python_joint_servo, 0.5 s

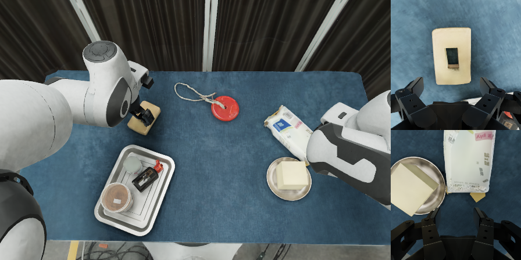R joints -3 3 -13 -147 -2 151 -103, 434 -377 113, 0 -3 -100, 68 -73 2, 50. L joints -4 22 -1 -126 0 147 -23, 554 200 78, -1 0 -100, -46 -89 0, 85. Camera 208 -16 859, 37 3 -93, 4 -100 -1
right.servo_j([-0.050, 0.059, -0.225, -2.564, -0.027, 2.630, -1.790])
right.gripper.move(0.050)
left.servo_j([-0.075, 0.377, -0.011, -2.196, 0.004, 2.568, -0.402])
left.gripper.move(0.085)

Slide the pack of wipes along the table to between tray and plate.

right.servo_j([-0.092, 0.110, -0.234, -2.537, 0.055, 2.643, -1.941])
